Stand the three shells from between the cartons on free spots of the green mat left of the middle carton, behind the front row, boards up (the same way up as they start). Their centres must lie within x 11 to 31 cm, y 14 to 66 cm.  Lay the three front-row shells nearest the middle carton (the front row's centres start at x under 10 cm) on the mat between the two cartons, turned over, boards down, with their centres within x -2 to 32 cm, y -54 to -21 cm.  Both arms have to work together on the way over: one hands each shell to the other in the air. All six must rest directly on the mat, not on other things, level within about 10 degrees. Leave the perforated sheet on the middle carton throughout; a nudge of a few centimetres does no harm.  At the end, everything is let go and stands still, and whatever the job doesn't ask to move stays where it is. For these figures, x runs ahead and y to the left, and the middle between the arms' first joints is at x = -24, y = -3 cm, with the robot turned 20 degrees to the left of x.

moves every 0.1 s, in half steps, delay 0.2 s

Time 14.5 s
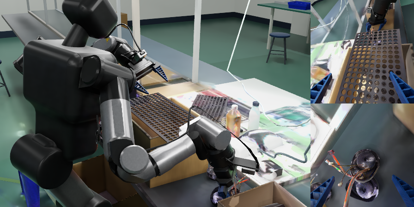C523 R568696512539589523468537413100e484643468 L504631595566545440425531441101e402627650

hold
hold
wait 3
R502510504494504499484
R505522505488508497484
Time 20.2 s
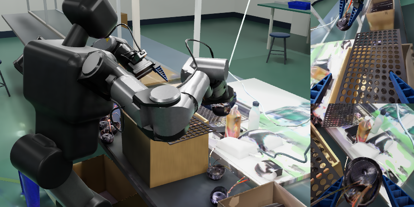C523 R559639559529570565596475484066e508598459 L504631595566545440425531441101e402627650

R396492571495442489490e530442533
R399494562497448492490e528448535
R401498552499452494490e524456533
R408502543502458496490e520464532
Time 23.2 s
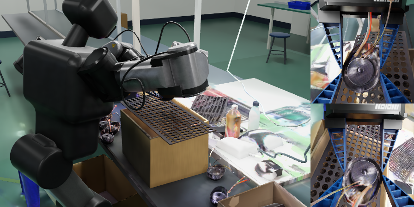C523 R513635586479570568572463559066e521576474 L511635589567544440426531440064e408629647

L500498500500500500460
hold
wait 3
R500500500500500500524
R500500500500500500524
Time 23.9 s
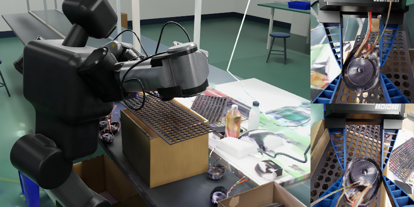C523 R513635586479570568572463559066e521576474 L511635589567544440426531440064e408629647

R500500500500500500520
hold
hold
hold
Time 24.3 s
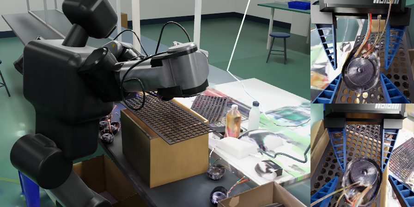C523 R513635586479570568572463559088e521576474 L511635589566544440426531441064e409629647

hold
R501492492500500500513
R504482483500500500513
R508476481500500500508
R508478485
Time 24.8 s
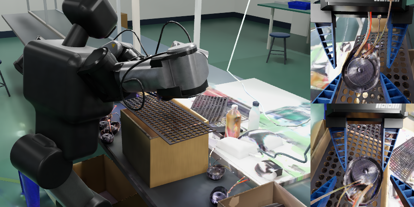C523 R513635585479570568572464560097e520576473 L511635589566544440426531441064e409629647

R508478485
R508476483
R508476483
R508478483
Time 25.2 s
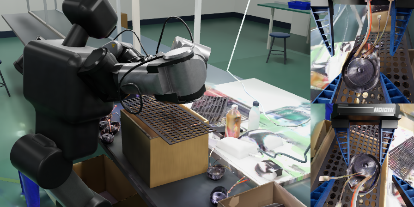C523 R514631581478570568572465560100e518578470 L511635589566544440426531441064e409629647

R505486491
R504494500
hold
hold
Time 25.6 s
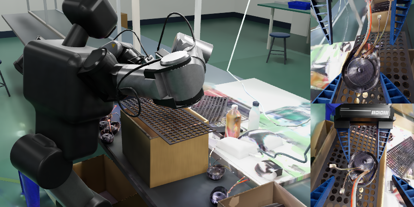C523 R515628579479570568572464560100e517580468 L511635589566544440426531441064e408629647

L505508528502496502490e495496505
L513526607511480507490e476480519
L511538712522460514490e454458534
L491534795530446519490e434438542
L452512840532438518490e424426541
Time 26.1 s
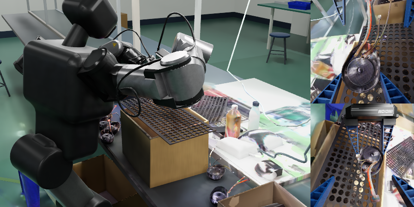C523 R516628579479570568572464559100e517580468 L513639604570550449431531435064e405626649

L460498706519462510490e452454522
L437482697517462510490e454452516
L401468735520454512490e443440515
L382450746521450510490e437436512
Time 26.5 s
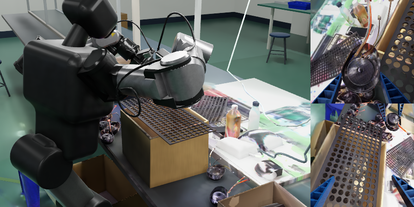C523 R516627579479570568572464559100e517580468 L505642658575564485452538421064e392614656

L420462638513470505490e462460504
L468482550506490501490e486484502
L495496507
hold
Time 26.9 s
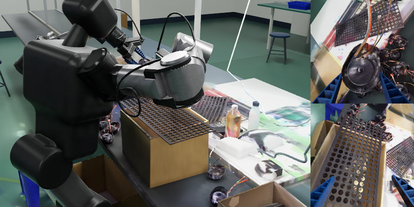C523 R516627579479570568572464559100e517580468 L487635695572568512472545415064e383605658

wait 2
L503510494498502502490e502500500
L505532477492508503490e504504500
L511562454487516506490e506512499
L511590436481522506490e508518497
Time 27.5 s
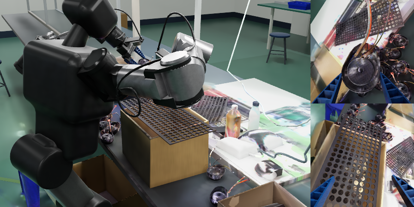C523 R516627579479570568572464559100e517580468 L487637694572569509469544415064e384606658

L509610420475524507490e510522497
L502620411472524505490e510526497
L495622408470524504490e509528495
L487622411468520504490e511530495
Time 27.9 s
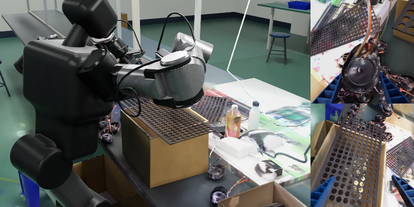C523 R516627579479570568572464559100e517580468 L490656678569571485453529417064e385609657

L484616417470514504490e511530493
L479610428472508503490e509530493
L477604440476502503490e507528491
L474596455480498502490e505526491
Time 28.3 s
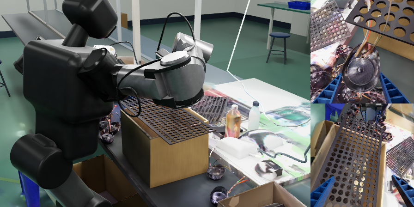C523 R516627579479570568572464559100e517580468 L488677662566566465443513419064e387614656

L472584465486498502490e503522494
L475570477490496503490e501518494
L480554484492496503490e502514496
L487532491e502508496
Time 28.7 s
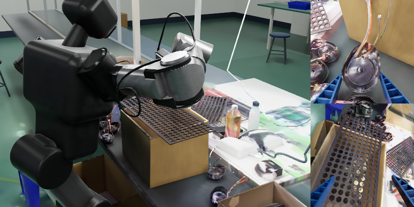C523 R516627579479570568572464559100e517580468 L483694654566562457444503417064e388619655

L492516497e500504498
L498504498
hold
hold
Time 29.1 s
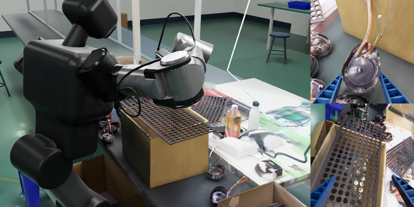C523 R516627579479570568572464559100e517580468 L481699652566561456445500417064e388621654

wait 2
L504522498
L507540495
L509544491
L509540493
L509534495
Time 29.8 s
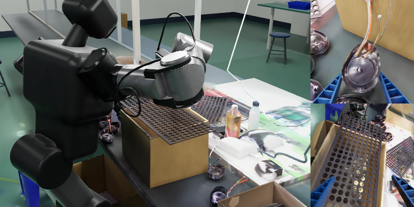C523 R516627579479570568572464559100e517580468 L482705652566561456445500417064e391624653

L507530495
L506516497500498500518
L502504498500500500518
L498502498500500500515
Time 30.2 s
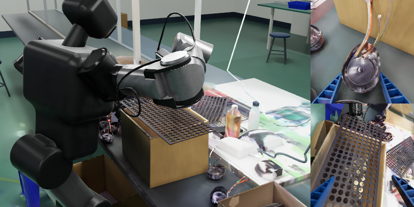C523 R516627579479570568572464559100e517580468 L483711651566561456445500417064e395629650

hold
hold
hold
hold
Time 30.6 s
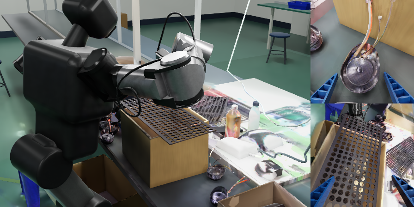C523 R516627579479570568572464559100e517580468 L483712650566561456445500417080e394629650

L491476509
L482452514
L476440519500500500520
L478438517500502500520
L487462510502500500511
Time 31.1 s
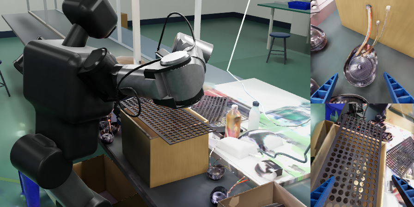C523 R516627579479570568572464559100e517580468 L481706652566561456445500416085e391625652

L498486502
hold
hold
hold
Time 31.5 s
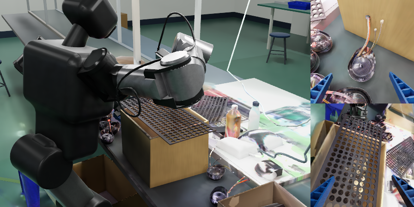C523 R516627579479570568572464559100e517580468 L479699654566561457445500416100e386619655

L477504511507506505500e498490504
L415508546523520521500e485462512
L344506591539532538500e468430518
L301492622546532547500e455414515
L305478618540524548500e455420507
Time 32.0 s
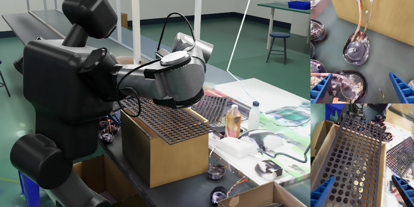C523 R516627579479570568572464559100e517580468 L461702662550576459434503425100e383613656

L363476583526514533500e468446502
L448486534512506513500e488478499
L493496505
L504496500
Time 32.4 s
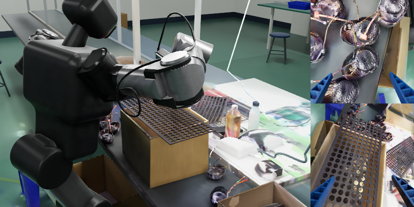C523 R516627579479570568572464559100e517580468 L432699680525593472425500433100e376602657

L504496502
L504498502
hold
hold
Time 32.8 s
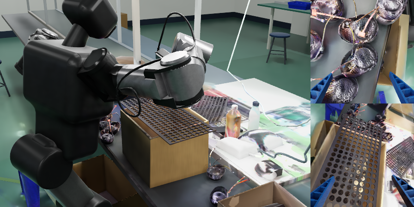C523 R516627579479570568572464559100e517580468 L432698679525593472425500434100e376602657

hold
L509522495
L517546490
L516560480
L510560481
L508552483
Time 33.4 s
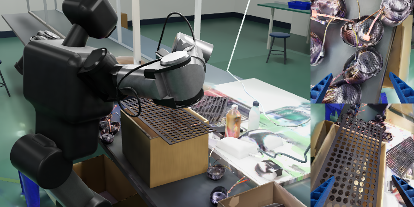C523 R516627579479570568572464559100e517580468 L435703679526592472425501434100e379605657

L504544485
L501526492498500502460
L497510494498500502460
L496504498500500500460
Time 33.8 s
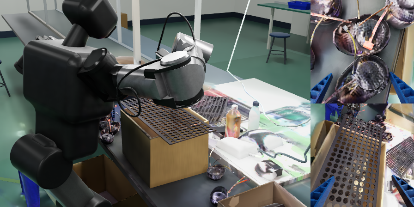C523 R516627579479570568572464559100e517580468 L437712676526592472425501434093e382610657

L496504498500500500460
L496504498500500500460
L496504498500500500460
L496486498
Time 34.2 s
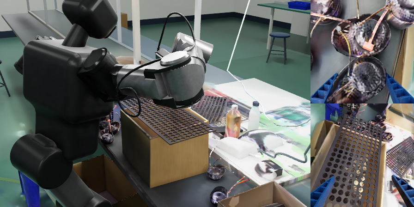C523 R516627579479570568572464559100e517580468 L437713676526592472425500434080e382610657

L498468498
L510442501498498498490
L522428499498496496490
L548418498497490488490
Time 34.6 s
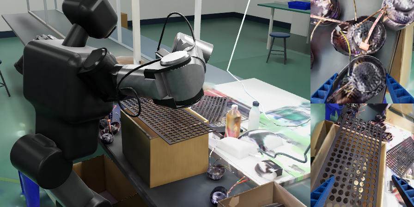C523 R516627579479570568572464559100e517580468 L437709675525592471425500433080e381608657

L570412496494486483490
L582414494491482479490
L586416494491482479490
L584418494491482479490
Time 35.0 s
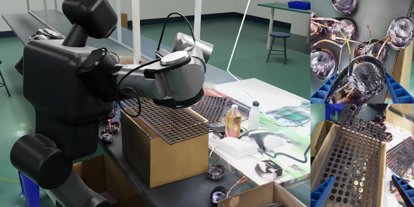C523 R516627579479570568572464559100e517580468 L447693674535589470432502427080e378601658

L586416494491482477490
L584416494491480477490
L586416492491480479490
L586416492491482479490
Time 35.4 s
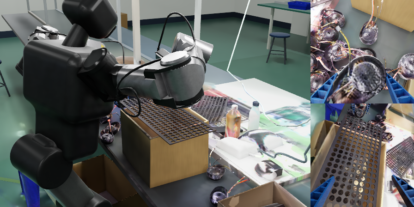C523 R516627579479570568572464559100e517580468 L466676672554579470446506416080e379597658

L586416492491484479490
L586416492491482477490
L587416488491482477490
L585416488491482479490
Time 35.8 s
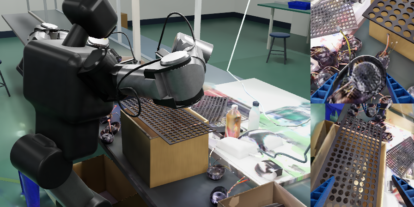C523 R516627579479570568572464559100e517580468 L480661671567569474457507410080e380595658

L585414488491484479490
L583416488491484479490
L581420488491484479490
L567432488492486483490
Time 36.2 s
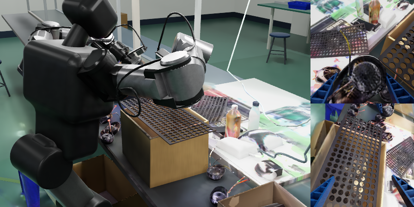C523 R516627579479570568572464559100e517580468 L499643670581555481474506404080e384593658

L553446490494490487490
L529470492499496492490
L511488495
hold
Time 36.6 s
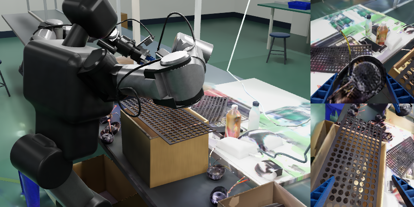C523 R516627579479570568572464559100e517580468 L510633668588546485482504402080e387591658

L502496498
L502496498
L502496498
hold
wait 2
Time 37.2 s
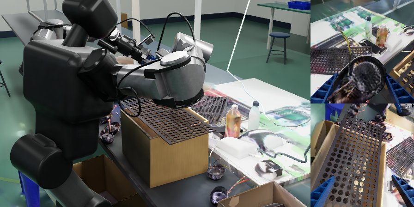C523 R516627579479570568572464559100e516580468 L510633668588546485482504402080e388591658

hold
R500500498502504502500e497504494
R500500498504512514500e493512489
R498502498503522528500e490520485
R500502500505534544500e485530480
R500500500509542555500e479542472
R500498502510546567500e474552471
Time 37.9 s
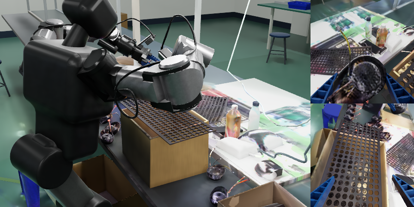C523 R515627579477564573586477546100e514585465 L510632668588546485482504402080e388591658

R499496506513548577500e470558471
R501494508514550585500e466566472
R501494510515550593500e465572476
R500492514516546599500e464576482
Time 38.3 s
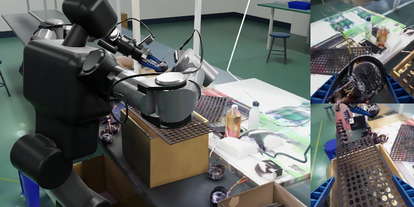C523 R515627580475547585597519517100e510594460 L510632668588546485482504402080e388591658

R500492516516540603500e462578488
R500490518518536603500e463580494
R500490520518530599500e462576500
R498492520519522594500e464572506
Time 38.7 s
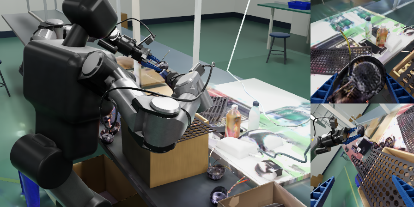C523 R516624583482517597552585494100e502610457 L510632668588546485482504402080e388591658

R498492520518518586500e469564510
R498496518515512577500e471556511
R494494515513508561500e477546513
R497496512509504545500e481534510
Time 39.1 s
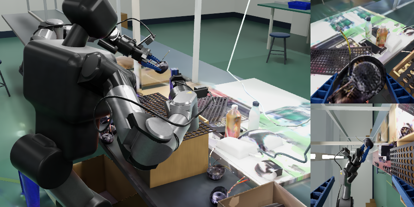C523 R516623587491499600498600501100e496622458 L510632668588546485482504402080e388591658

R497498508505502528500e491520507
R500498504503502510500e496508502
hold
hold
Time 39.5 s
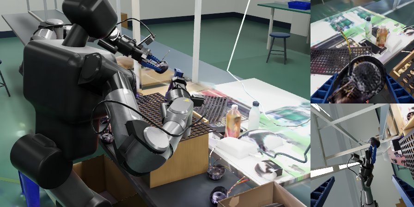C523 R516622589495491600471595507100e493628460 L510632668588546485482504402080e388591658

hold
hold
L507508475492502499490e504508502
L525522408474510499490e516534502
L540534326451518498490e530572500
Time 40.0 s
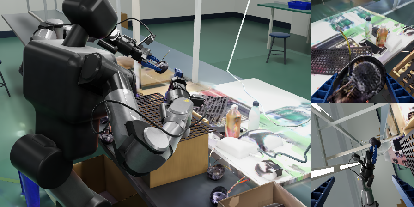C523 R516622589495491599471595507100e493628460 L511632667588545485481503402080e389592658

L539522270433524494490e534602494
L525490255420524491490e530620482
L508450280418520490490e521626471
L494422328424514489490e512616462
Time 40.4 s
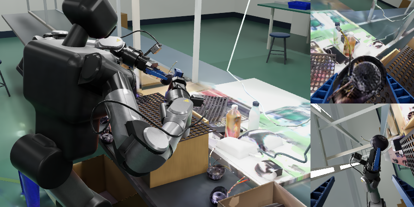C523 R516622589495491599470595507100e493628460 L518636631585532459469467411080e393606657

L485418389438510489490e503594461
L487442445461504493490e499560472
L494476483484500498490e499524488
L498496498
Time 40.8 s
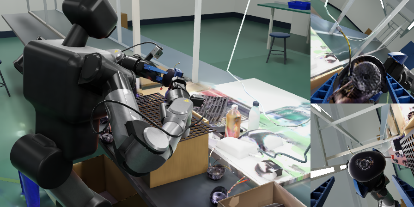C523 R516622589495491599470595507100e493628460 L517622599581502442458433439080e396626651

hold
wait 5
R498498514e515500508
R495492545502498502500e545502525
R492490567500498500500e569498540
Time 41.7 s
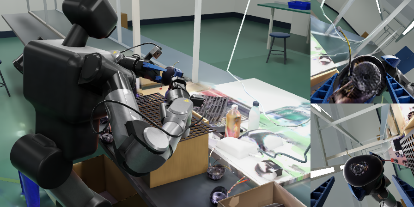C523 R516622590496491599470595508100e494628460 L516620598582499442458430442080e396629650

R493494557e559496535
R491496527e528496517
R495498507
hold
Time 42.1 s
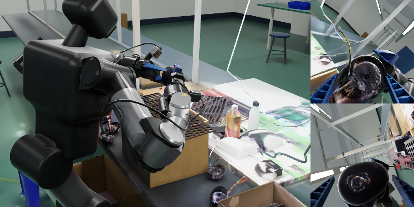C523 R515621600496491599469595508100e503628466 L516620598582499442458430442080e396629650

hold
hold
R500500500500500498460
R500500500500500498460
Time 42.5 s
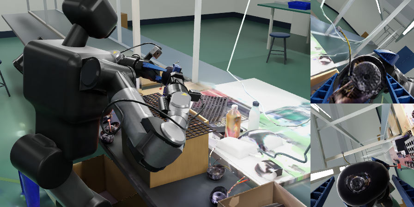C523 R515620600495491599469595507100e504628466 L516620598582499442458430442080e396629650

R500500500500500500460
R500500500500500500460
R500500500500500500460
R500500500500500500460
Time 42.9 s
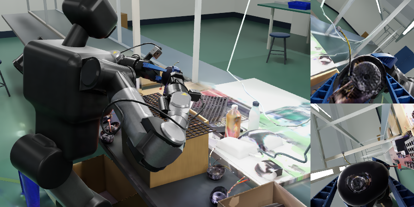C523 R515620600496491599470595507082e504628466 L516620598582499442458430442080e396629650

hold
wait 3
L502498500500500500521
L502498500500500500521
L500500500500500500518
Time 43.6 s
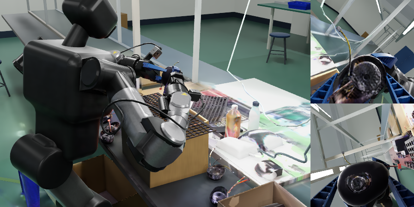C523 R515620600496491599470595507082e504628466 L516620598582499442458430442082e396629650

hold
hold
hold
hold
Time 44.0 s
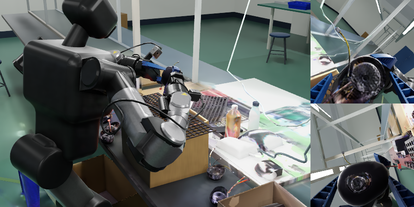C523 R515620600496491599470595507082e504628466 L516620598582498442458431442100e396628650

L496488519
L492474535
L494468549
L493466547
L496478531
L499490512
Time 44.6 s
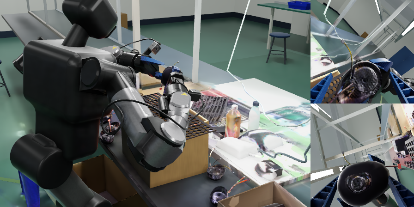C523 R515620600496491599470595507082e504628466 L515615605581499442458430443100e394627651

hold
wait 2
R512504497499504494490e498500498
R545514485497514476490e487500491
R591528467493526457490e476500483
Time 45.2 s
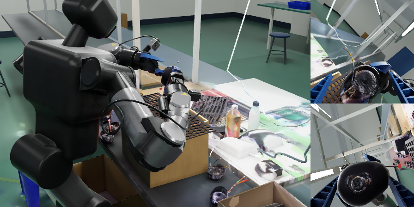C523 R515621600496491599471596508082e503628465 L515613607582498442458430442100e394626652

R630540442485538439490e463500476
R659548415477546426490e452496469
R673550383469550421490e446492466
R676552354458552420490e441486465
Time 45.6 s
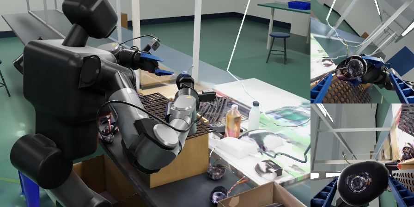C523 R534627592513497599509600502082e498628462 L515613607582498442458430442100e394626652

R663548332449550424490e440482467
R640538322446544434490e444480470
R613526330449538444490e451480476
R582516359459530459490e462484482
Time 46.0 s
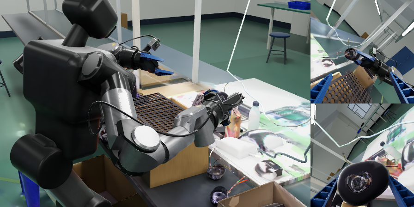C523 R568637563548509587556574462082e488625456 L515613607582498442458430442100e394626652

R548510410473518479490e477490489
R520504461489508493490e489496495
R505500489
R502500496
